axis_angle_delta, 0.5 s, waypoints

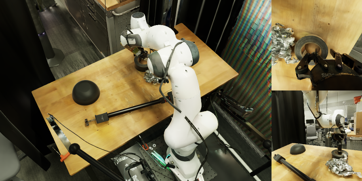R 660 -98 31, -1 -1 -100, 95 30 -1, 57. Camera -265 427 1210, 49 -27 -83, -47 -88 0

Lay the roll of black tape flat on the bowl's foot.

position: 0.0 0.1 -0.4; rotation: 0.65 -0.31 -0.69 0.9; gripper: 5.7
